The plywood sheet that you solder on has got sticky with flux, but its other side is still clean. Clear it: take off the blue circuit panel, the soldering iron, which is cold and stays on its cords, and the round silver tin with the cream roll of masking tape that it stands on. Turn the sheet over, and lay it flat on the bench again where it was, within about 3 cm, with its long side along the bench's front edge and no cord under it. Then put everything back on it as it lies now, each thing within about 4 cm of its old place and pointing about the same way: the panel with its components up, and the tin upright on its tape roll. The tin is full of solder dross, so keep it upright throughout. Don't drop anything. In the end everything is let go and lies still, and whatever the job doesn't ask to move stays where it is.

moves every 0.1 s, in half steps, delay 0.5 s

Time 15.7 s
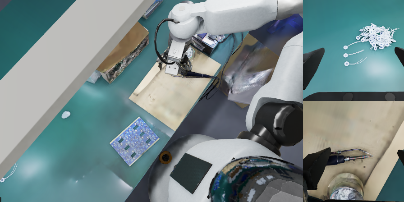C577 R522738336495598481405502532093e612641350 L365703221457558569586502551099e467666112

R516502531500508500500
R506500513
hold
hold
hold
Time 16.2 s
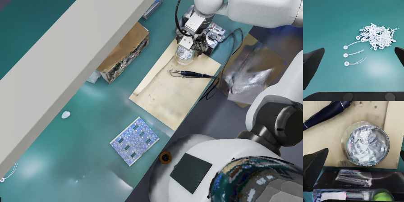C577 R538740361491599486419501559098e628650341 L365703221457558569586502551099e467666112

R495518497
R491538492
R494556487
R498562488
R501558492
R502552490
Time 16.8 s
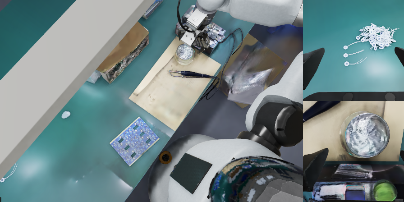C577 R539741363490599487421500561098e628650341 L365703221457558569586502551099e467666112

R501540492
R502532493
R502518496
R503508497
hold
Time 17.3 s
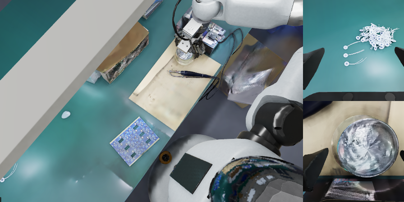C577 R537753362490599487421500561098e625648343 L365703221457558569586502551099e467666112

hold
R499502498502500499472
R499502498502500499472
R500502497500500500479
R502502499500500500483
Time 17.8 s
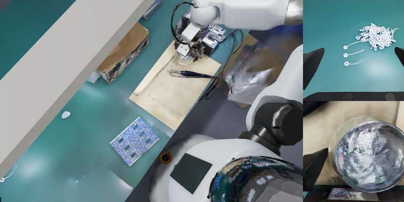C577 R537758361490599487421501561098e623648345 L365703221457558569586502551099e467666112

R502502499500500500483
R502502499500500500483
hold
hold
hold
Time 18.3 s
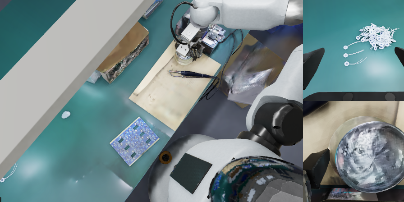C577 R537758361491599487421501561088e623647345 L365703221457558569586502551099e467666112

hold
R500480497
R500460497
R479448484
R459446472
R445456447
R435464437
R422478424501490502490
R414486421501486502490
R411492415500484500490
R409494415500486500490
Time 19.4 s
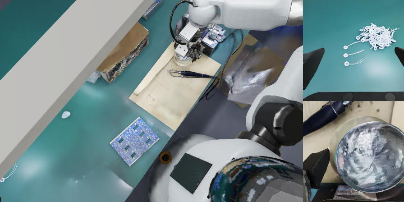C577 R533750356491599487421502562088e622647345 L365703221457558569586502551099e467666112

R409496415501486502490
R409496415501486502490
R409496415500486500490e367470512
R406496414500486500490e361470501
R407496422503486500490
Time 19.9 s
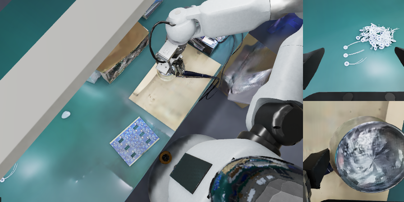C577 R514746336492599486417501555088e604640353 L365703221457558569586502551099e467666112

R405496420503488500490
R404500429501490502490
R406506437500490503490e381484466
R409516453e390482458
R411520467
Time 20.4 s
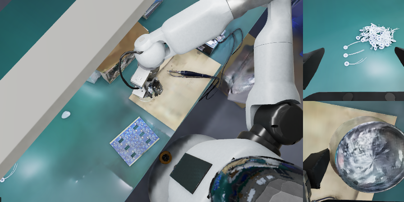C577 R491747314494599485411502545088e572633356 L365703221457558569586502551099e467666112

R420526478
R426528476e423502457
R450528487e442492465
R474528503
R492524509
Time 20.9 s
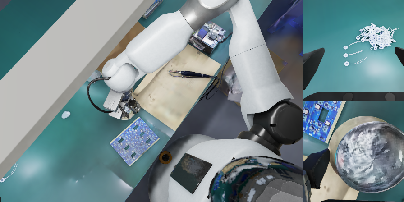C577 R472749297495599484407501537088e545632350 L365703221457558569586502551099e467666112

R496518501
R496506501500500500514e484478484
R496500501501500502511e485468482
R498498504503500500509
R500498503
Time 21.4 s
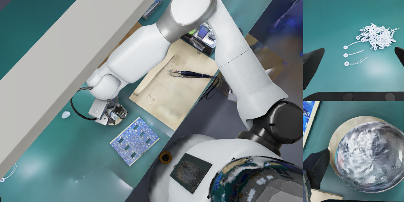C577 R458757293495599485407501538088e529633342 L365703221457558569586502551099e467666112

hold
hold
hold
hold
R503472503
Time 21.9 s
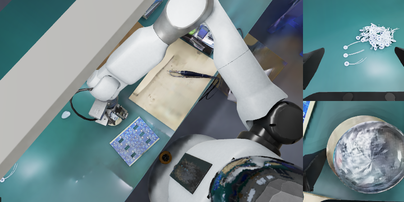C577 R458759293494599485408501538098e527630340 L365703221457558569586502551099e467666112

R508446506
R507412515
R510396518e539412491
R542410541501508502500e567410499
R579434564506516501500
R611472569505534496493
R613488555502544496493
R623504549501550494486e608472517
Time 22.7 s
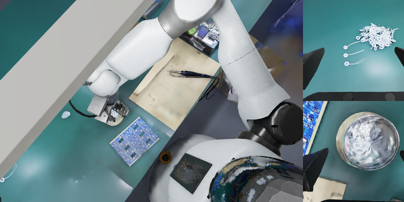C577 R460747295495599484408502538098e532623341 L365703221457558569586502551099e467666112

R626508549503552495490e595446489
R632512556505554493484
R634514555502556493489
R633514551502556493484e596462478
R631512552503554495489e594464472
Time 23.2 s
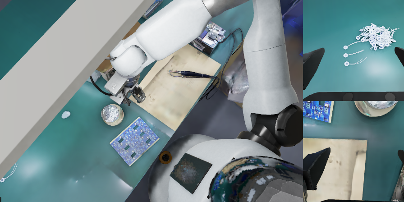C577 R480735309492599489421501562091e556610346 L365703221457558569586502551099e467666112

R630514553503554495484
R629518552502556493489
R619524550501546494490e579492473
R610530552499534496495e553482469
R587526542499522496500
